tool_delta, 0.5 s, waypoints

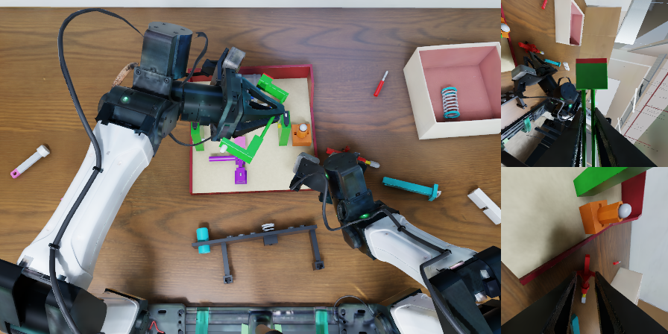R 183 846 300, 1 67 75, 22 -73 65, 26. L 39 580 286, 95 31 2, 30 -94 19, 16. Camera 900, 0 95 32, 100 0 0

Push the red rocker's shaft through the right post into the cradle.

R500505538497491507501 L500500500500500500484
